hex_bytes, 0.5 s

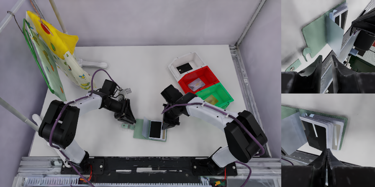R 84 917 313, -32 95 4, 94 32 -13, 0. L -67 909 342, 79 60 -13, 60 -80 -9, 17. Camera 972, -3 88 48, 100 3 0

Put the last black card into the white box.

80E809868800800800FFF7FCA2095195B7EC80EC99
